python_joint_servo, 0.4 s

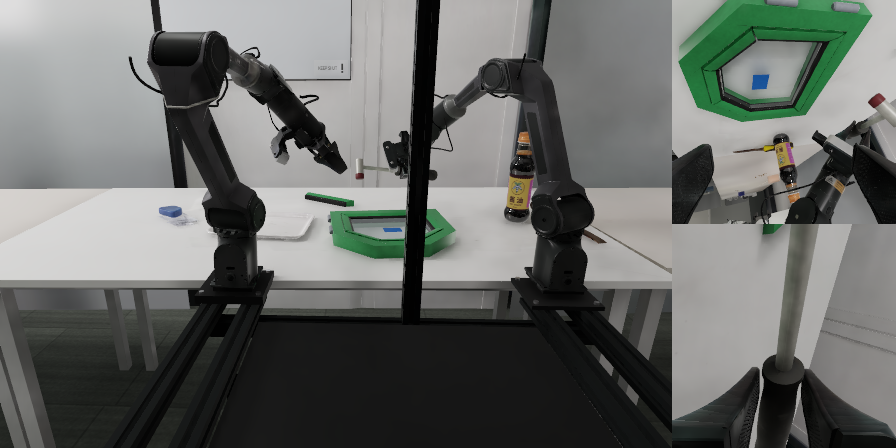R joints 29 115 -78 -39 13 -46, 492 -67 126, 72 22 -66, 62 23 75, 30. L joints -15 60 -41 -41 48 -100, 219 124 212, 36 -59 -73, 93 28 23, 99. Camera -757 90 386, 95 3 -32, 3 -100 -1
right.servo_j([0.514, 2.010, -1.366, -0.672, 0.225, -0.810])
right.gripper.move(0.030)
left.servo_j([-0.268, 1.050, -0.719, -0.721, 0.845, -1.743])
left.gripper.move(0.099)

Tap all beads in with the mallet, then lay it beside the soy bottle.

right.servo_j([0.443, 1.945, -1.324, -0.496, 0.733, -0.574])
right.gripper.move(0.000)
left.gripper.move(0.100)
